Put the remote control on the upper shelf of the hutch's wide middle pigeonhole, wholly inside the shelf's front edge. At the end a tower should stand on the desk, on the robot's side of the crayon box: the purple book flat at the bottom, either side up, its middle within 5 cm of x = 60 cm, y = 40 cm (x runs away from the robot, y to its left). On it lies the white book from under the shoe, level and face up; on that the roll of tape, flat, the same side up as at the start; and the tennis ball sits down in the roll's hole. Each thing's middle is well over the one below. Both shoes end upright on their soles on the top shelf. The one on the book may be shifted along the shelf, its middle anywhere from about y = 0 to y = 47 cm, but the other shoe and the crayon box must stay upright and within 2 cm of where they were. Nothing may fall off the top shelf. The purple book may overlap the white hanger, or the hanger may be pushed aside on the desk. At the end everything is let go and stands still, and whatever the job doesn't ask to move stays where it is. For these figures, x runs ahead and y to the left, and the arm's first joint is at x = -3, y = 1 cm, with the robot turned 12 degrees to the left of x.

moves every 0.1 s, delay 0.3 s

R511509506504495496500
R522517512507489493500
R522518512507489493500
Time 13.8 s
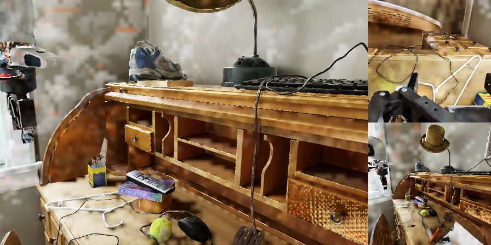C512 R404543395491599514433484573083e332442301

R525523516511487494500
R528525520514485495500
R523519517512488496500
R522520520514488496500
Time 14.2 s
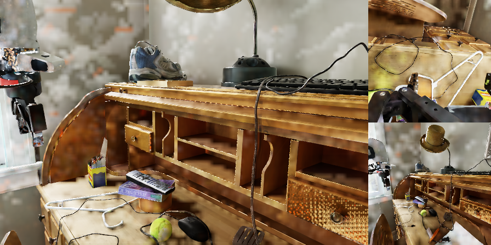C512 R408547397495598518427484567083e334442303

R521521526517488497500
R518522533522488498500
R518525536523489499500
R517526538524490500500
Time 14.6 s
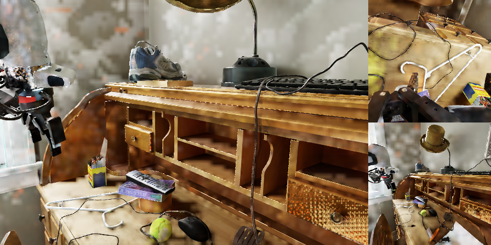C512 R414553402495595530419478555083e339443308

R517525542524490500500
R518524546524491500500
R517524548524490501500
R514517538518492501500
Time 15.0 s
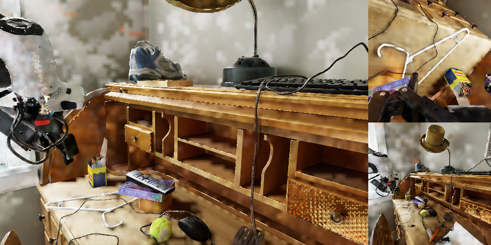C512 R416559410490587549416466542083e344444314

R516518537517493499500
R517519538518493497500
R515516536518494496500
R516522537517495492500
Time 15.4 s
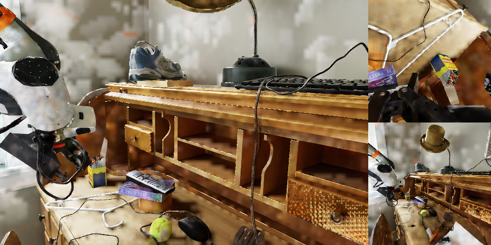C512 R418568422483573567414456526083e353449326

R516526539517496489500
R514522536515496489500
R515525536513497485500
R517526536512499481500
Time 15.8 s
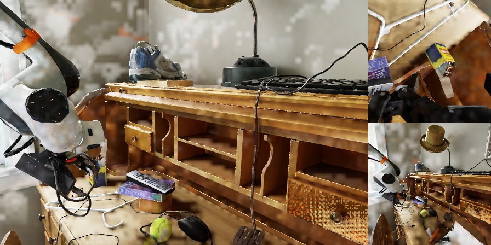C512 R421574430483562577411457515083e359454335

R515519529510500484500
R515520526507501483500
R516519524505501482500
R516518523504502482500
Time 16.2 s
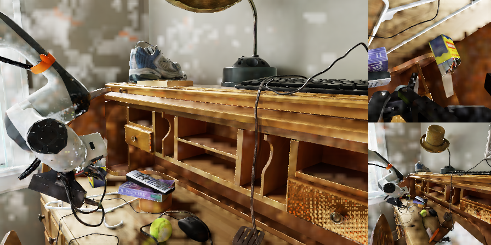C512 R423582439489554584406467509083e364460342

R513514519503501486500
R511513517502501487500
R511511515501502488500
R511509514501502489500
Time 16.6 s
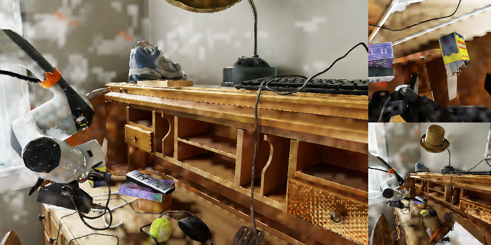C512 R425587445497550587402480508083e367464347

R509509513500502490500
R509508512500501490500
R509508512500501491500
R509508512500501491500
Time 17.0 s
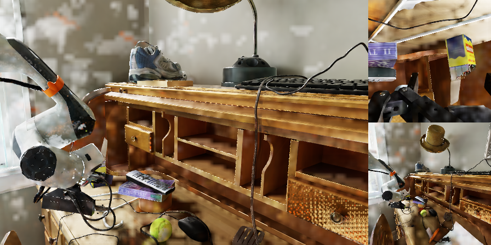C512 R426591448502548588401489509083e367467350

R509507511500502492500
R508505509500502493500
R507503507500501495500
R506501505499501496500
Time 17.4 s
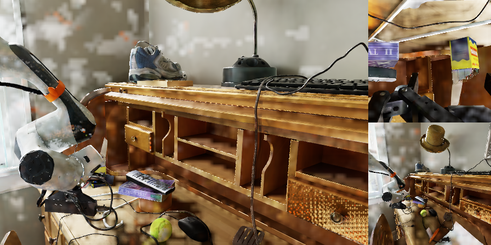C512 R427592450505547588401494509083e368469352

R507500504499501497500
R507500504499501497500
R506500504500501497500
R505500504
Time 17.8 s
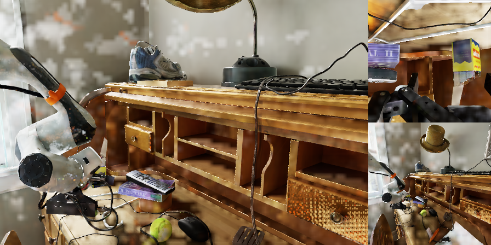C512 R427594451507546588401497510083e368470353

R502501503
hold
hold
hold
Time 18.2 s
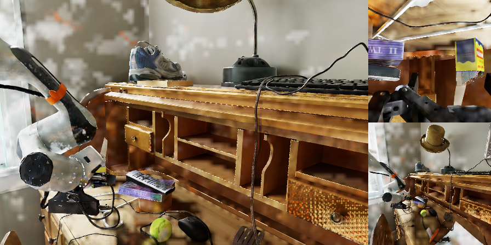C512 R429594452509546588401499510083e368470354

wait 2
R512502508
R523506516
R530507521
R533508523
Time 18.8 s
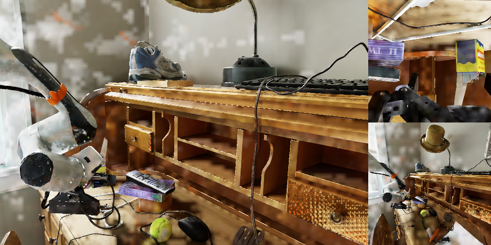C512 R429594452509546588401500511083e368471354

R531508521
R530506520
R528505520499499502500
R528503520498499502500
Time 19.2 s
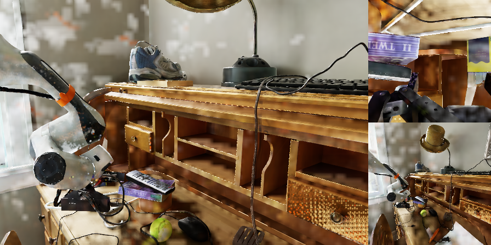C512 R436594458511545588401502511083e370476357

R527503519498499503500
R526503518499499503500
R522503515
R518503511
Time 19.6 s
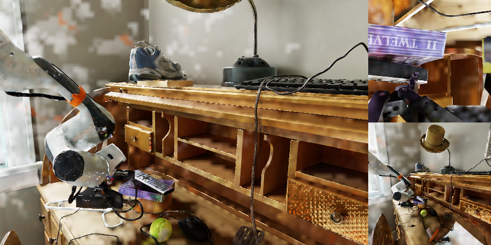C512 R443595463511546588401502511083e373481360

R505490499
R493476489
R498472475498496502500
R505471462498493503500
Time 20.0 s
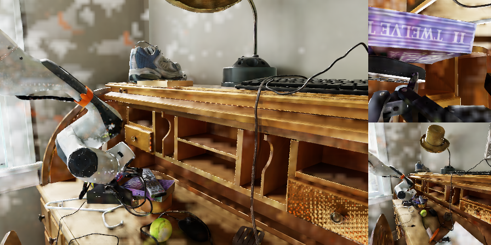C512 R448595468510545589401502511083e375486361

R508475457498492503500
R514481454500491504500
R516487454501489505500
R517492455501488506500
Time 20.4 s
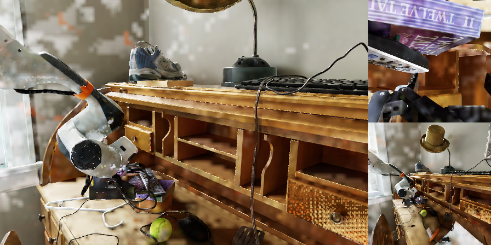C512 R450591466510547588400504509083e374483360

R518494455500487506500
R520495457500487505500
R521497460500487505500
R523498463500487505500
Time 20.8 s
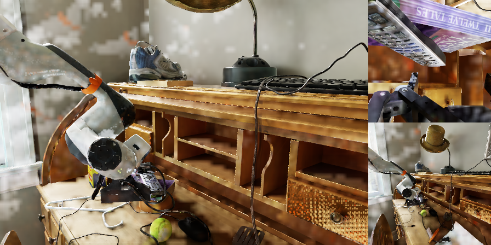C512 R460586452502547588400505500083e379481354

R525501464499487505500
R524502466499488505500
R517503475499490506500
R513503479499491506500
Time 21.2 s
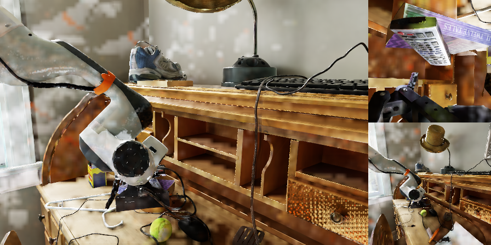C512 R468585440493546588401505489083e385482349

R509503482498491506500
R507503483498492505500
R506502483498492505500
R505501484498493505500
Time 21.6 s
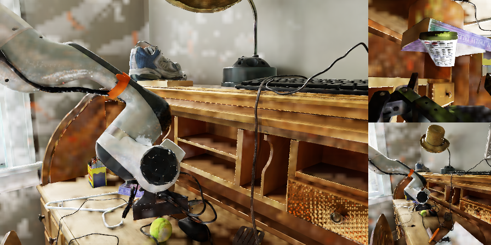C512 R476585432486546588402505482083e391487345

R503501486498494506500
R502501487498494506500
R500501487498494506500
R500502487497494506500
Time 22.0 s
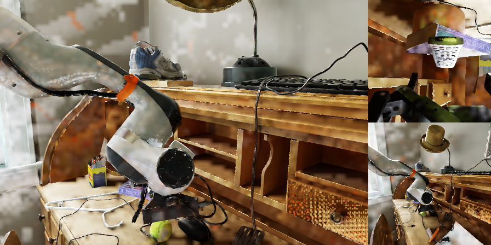C512 R479585429483546587403505478083e394490344

R500502486497495506500
R498501488497495506500
R495501490498496505500
R494501492498496505500
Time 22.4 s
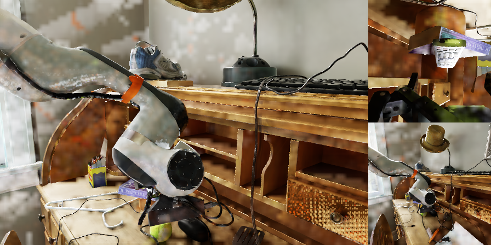C512 R481585427480546587403505475083e396493343

R492501493498497506500
R492501493498497506500
R492501493498497506500
R494500493498497504500
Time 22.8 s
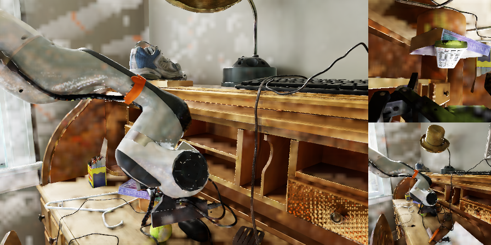C512 R483585426480546586403505475083e397494342

R497500495498498503500
R499500498
hold
hold
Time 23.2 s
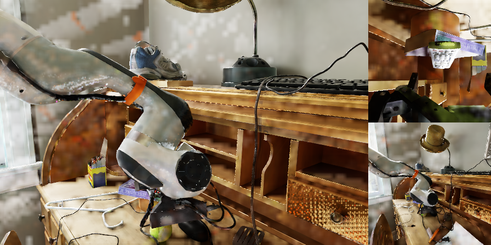C512 R481585425476546585404502472083e398494342

hold
hold
hold
hold
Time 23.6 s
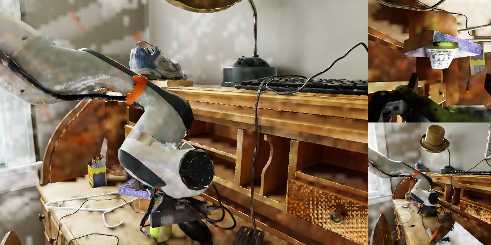C512 R481585424475547585404499471083e398495342

R495507513500502500500
R491515525500505500500
R491516526500505500500
R492519530500506499500
R494518528501506499500
R499513520501506499500
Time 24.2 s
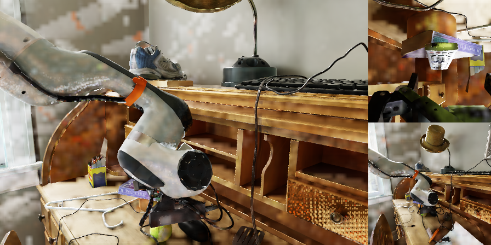C512 R480586426474547585404499471083e398495342

R500512518501505499500
R502511517501505499500
R503510518501505498500
R505508515501504498500
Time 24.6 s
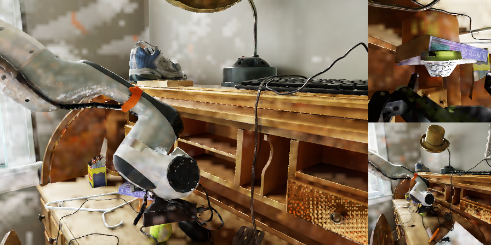C512 R476591434475547585404498473083e396498346

R505508515501504498500
R505507513501504498500
R505507513501504499500
R505507513501504499500
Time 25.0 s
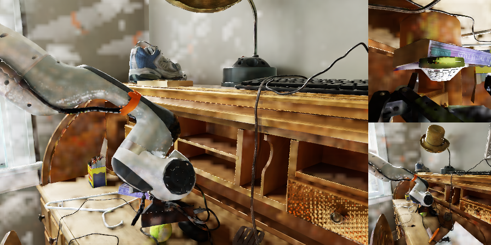C512 R475594438476547585404498474083e396499348

R505507513501504499500
R505507514501504499500
R505506512500504499500
R506504509500504499500
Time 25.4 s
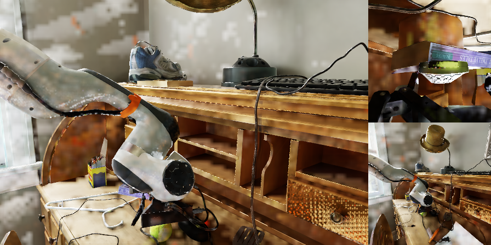C512 R474595440476547585404499473083e396501348

R507502507500505499500
R507501505501505499500
R507501505501504499500
R506501505501504499500
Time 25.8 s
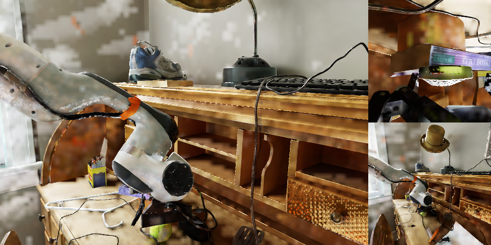C512 R473597442476547585404499473083e396503349

R504502504501503499500
R503501503
hold
hold
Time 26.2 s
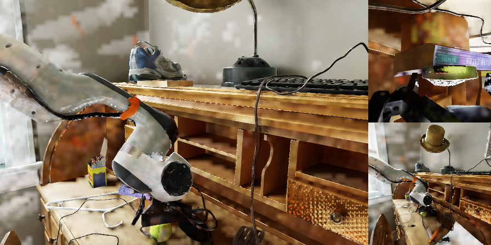C512 R475597443478547586403499475083e396503349

hold
hold
hold
R500500499500500499460
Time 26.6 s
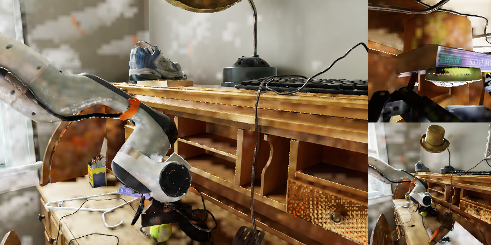C512 R475597444479546586403499477083e396503350

R500500499500500499460
R499500499500500499460
R499500499500500499460
R499500499500500500460
R498500499500500500460
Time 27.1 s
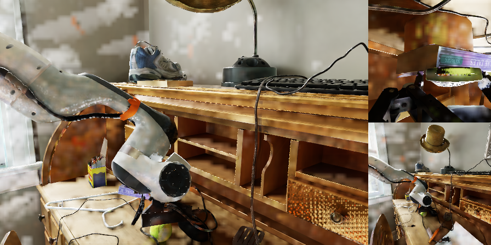C512 R475597444480546586403499477066e396503350

R498500499500500500460
R498500499500500500460
R498500499
R498500499
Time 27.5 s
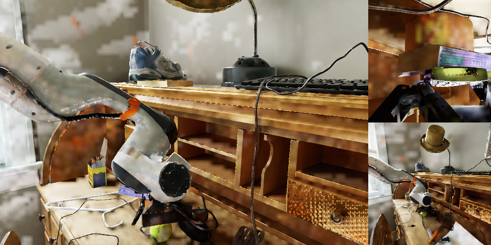C512 R476597444480546586403500477052e396503349

R498500499
R498500499
R498483496
R497467492
R498450481499498499490
R500437470498497497490
R500431458498496495490
R498430449498495495490
R497432444501497498490
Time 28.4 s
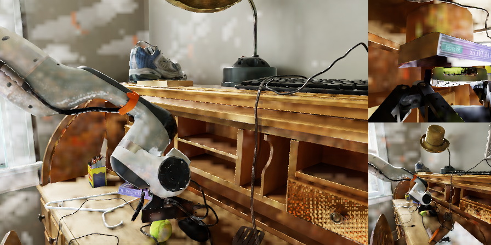C512 R476591442481547586403502477052e395498348

R497435441503500500490
R499440442508505504490
R500445442512509507490
R502451448513514508490
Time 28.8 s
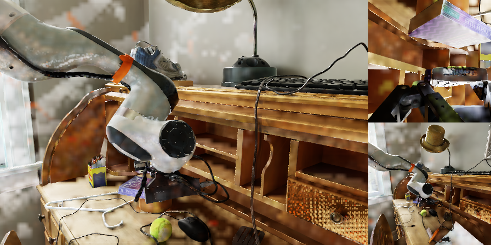C512 R479575432483549585403507476052e392486344

R505455453514517507490
R506464464510520505490
R508471473505521504490
R512479484500523503490
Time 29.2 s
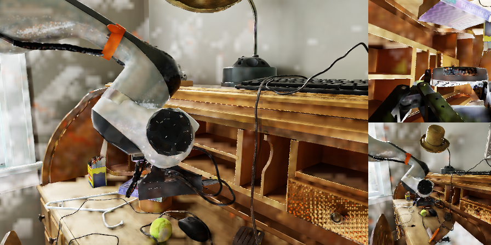C512 R483560415491540591401504489052e388474334

R515484492496524502490
R521487509496519502490
R525489522497513503490
R530489530499509503490
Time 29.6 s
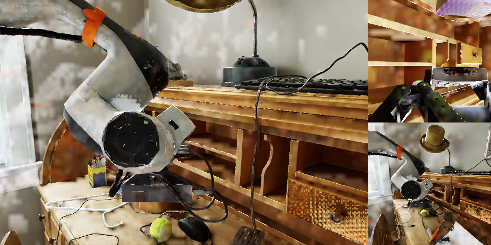C512 R488555406511536593401502511052e384467330

R537491535500506502490
R543493538501504502490
R547496541501503502490
R548499544
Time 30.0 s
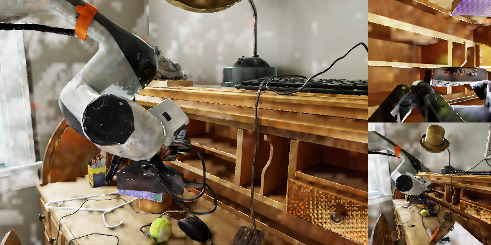C512 R492554411523540589403502524052e380465332

R546500544
R542500541
R535499534
R530499529
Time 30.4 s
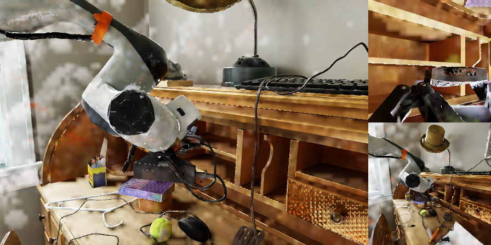C512 R499553419524540588404501526052e384470336

R526498525
R523497522
R520496520
R518496518
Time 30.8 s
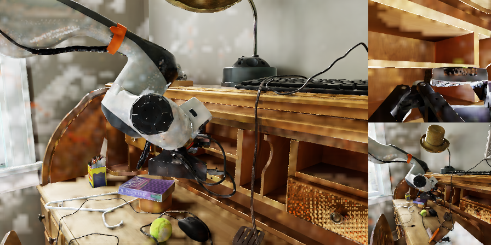C512 R506555429525540588404500527052e389479341

R517497517
R516497516
R515497516
R514497515
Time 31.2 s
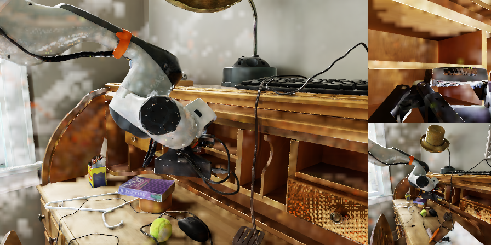C512 R509555433525539588404500527052e391483343

R512496512
R511497511
R509497509
R509497507
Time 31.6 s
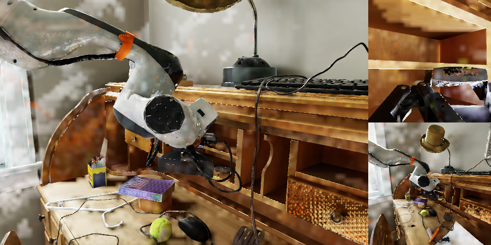C512 R511555435525539588404500528052e392486344

R508497506
R508497506
R507497506
R506497504
